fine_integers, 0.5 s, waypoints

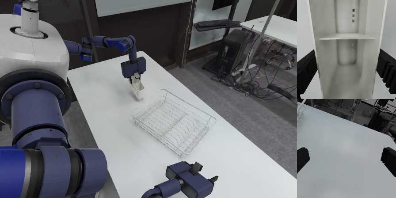R 443 -433 129, 92 0 -38, 12 -95 30, 82. L 478 258 129, 6 5 -100, -100 5 -6, 53. Camera 80 -602 822, 37 64 -67, 87 -50 0
44252,-43324,12917,24350,4052,16267,8200,47781,25781,12857,-21073,22214,-9,5327

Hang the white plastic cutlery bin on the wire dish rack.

44130,-43140,12818,24362,4040,16260,8200,47972,22547,12837,-28925,10926,-1824,4670
